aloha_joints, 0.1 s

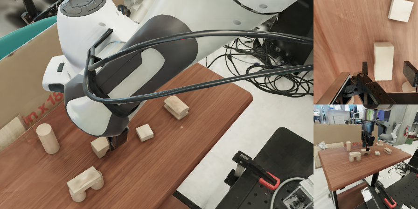R joints 0 28 6 -119 -6 147 -70, 586 64 45, 0 0 -100, -98 17 0, 60. Camera 199 333 749, 41 -45 -79, -74 -67 0
[-0.003, 0.490, 0.105, -2.071, -0.101, 2.568, -1.226, 0.68]

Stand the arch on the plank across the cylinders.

[0.004, 0.540, 0.096, -2.065, -0.111, 2.611, -1.218, 0.68]
